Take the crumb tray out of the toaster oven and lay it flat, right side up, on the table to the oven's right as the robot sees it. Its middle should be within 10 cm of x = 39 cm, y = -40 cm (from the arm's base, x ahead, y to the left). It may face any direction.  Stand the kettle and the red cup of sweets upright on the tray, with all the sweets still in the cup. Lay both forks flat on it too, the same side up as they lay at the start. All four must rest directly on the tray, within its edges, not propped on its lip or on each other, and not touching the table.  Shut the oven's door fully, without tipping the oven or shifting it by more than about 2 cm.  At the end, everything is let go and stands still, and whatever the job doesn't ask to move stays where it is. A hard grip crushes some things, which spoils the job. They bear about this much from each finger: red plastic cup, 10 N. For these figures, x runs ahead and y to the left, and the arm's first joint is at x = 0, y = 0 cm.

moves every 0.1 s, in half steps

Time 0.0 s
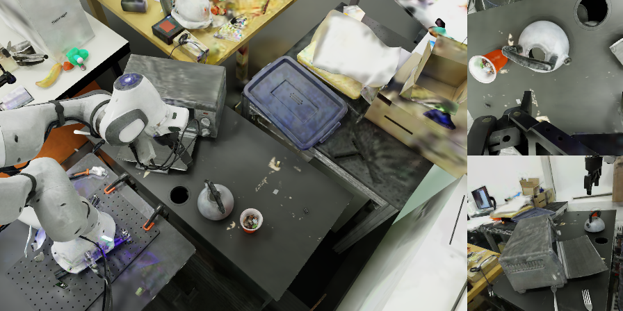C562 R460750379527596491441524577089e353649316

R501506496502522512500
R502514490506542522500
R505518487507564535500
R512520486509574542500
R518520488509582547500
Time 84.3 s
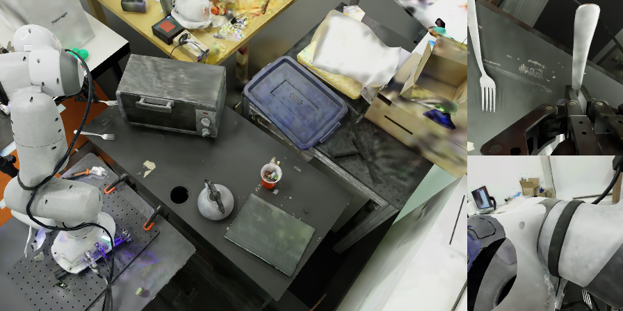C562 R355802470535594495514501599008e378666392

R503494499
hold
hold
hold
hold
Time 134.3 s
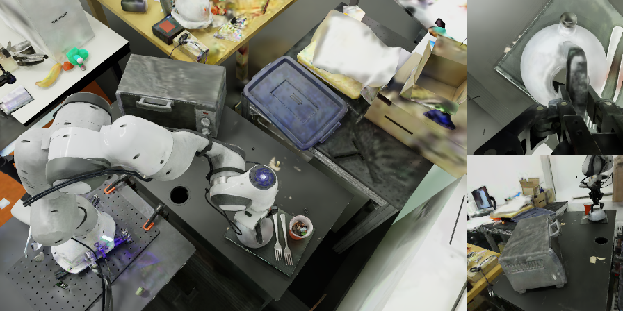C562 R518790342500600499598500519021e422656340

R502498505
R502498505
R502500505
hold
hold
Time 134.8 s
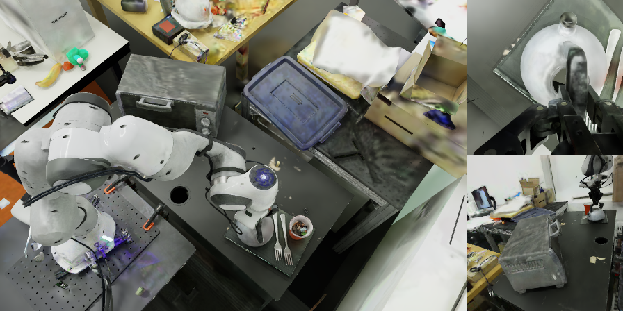C562 R518790342501600500598499519021e422656340

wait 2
R498504499
R498508499
R498508499
R498506499
R498504499500500500533
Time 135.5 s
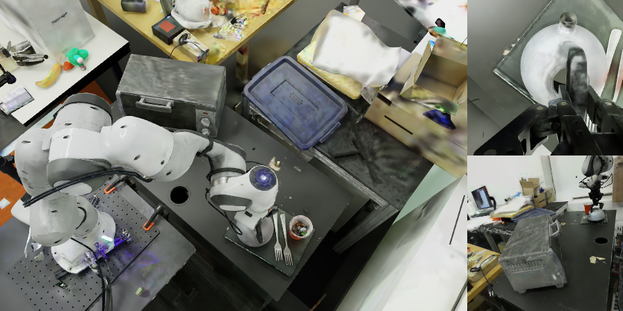C562 R518791342500600500598500519021e422656340

R498504499500500500533
R498504499500500500532
R497504501499500502524
R497474501499500502514
R497444501499500502505
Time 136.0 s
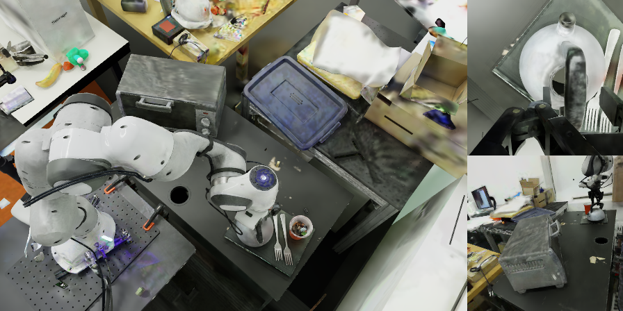C562 R519790342501600500598499519054e421655340

R496408499
R492378499
R486360497499500502535
R481356493497500503535
R478374489497500503532
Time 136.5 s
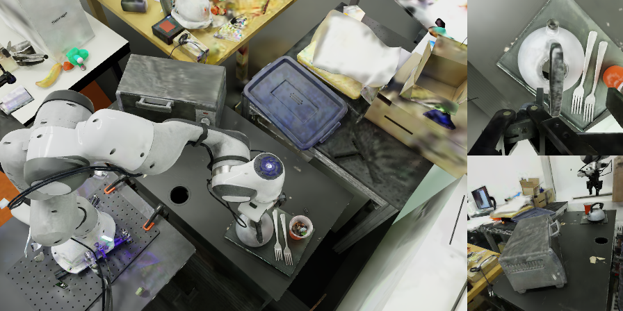C562 R521770344501600502598498519071e414651338

R478394489494500504523
R478434489494500504513
R481466488494502504500
R483488489494502504500
R485496490494502504500
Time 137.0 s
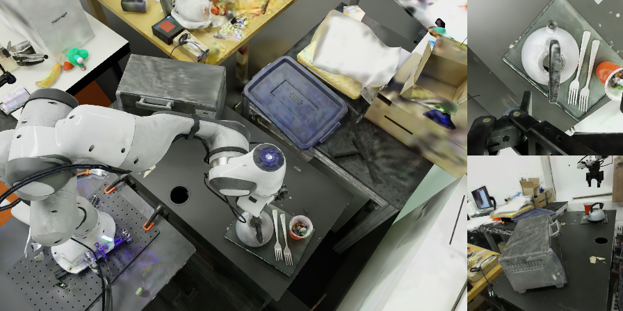C562 R520759343502600503598498520089e408648337

R485496490494502504500
R485496490494502504500
R488496493494502504500
R490494498
R494494500
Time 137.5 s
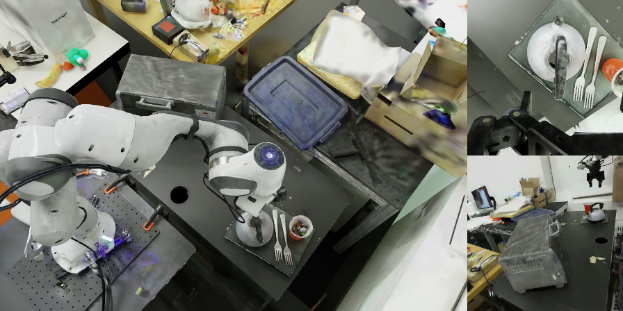C562 R519760342499600500598501520089e408648337

R497494501
R500496500
hold
hold
hold
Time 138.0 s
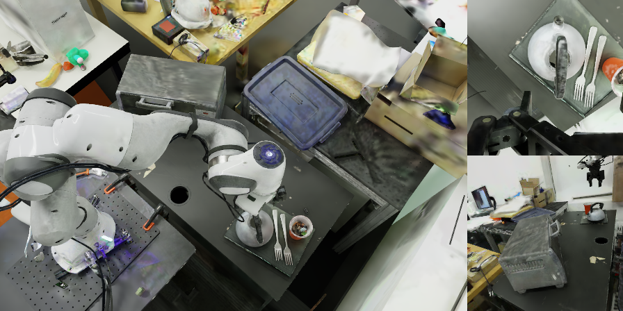C562 R519759342500600500598500519089e407648337

hold
hold
hold
hold
hold
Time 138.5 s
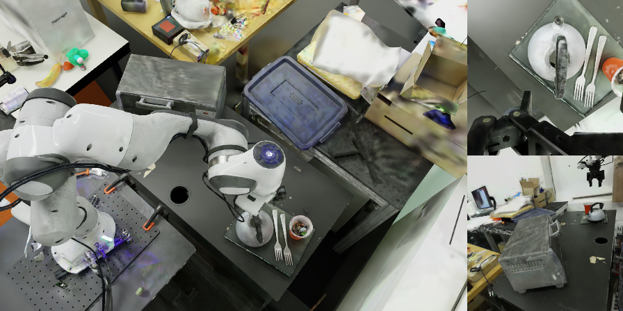C562 R519759342500600500598500519089e407648337

hold
hold
hold
hold
hold
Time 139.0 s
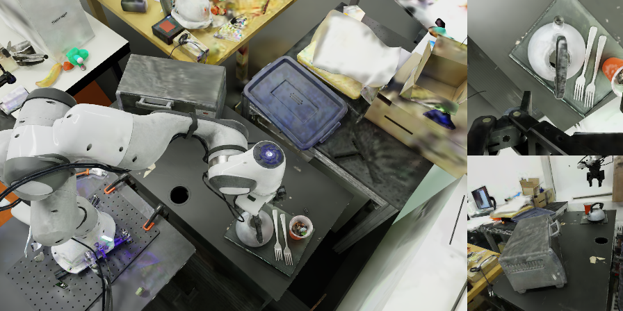C562 R519759342500600500598500519089e407648337

done
